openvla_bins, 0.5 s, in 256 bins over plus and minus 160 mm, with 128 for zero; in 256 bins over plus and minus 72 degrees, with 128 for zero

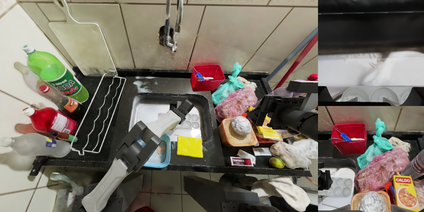R 369 36 430, 3 -36 93, 100 3 -2, 73. L 113 72 783, 8 -14 99, 99 8 -7, 47. Camera 625, 0 -45 -89

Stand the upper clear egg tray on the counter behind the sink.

128 128 128 128 128 128 252 128 127 127 128 128 128 7
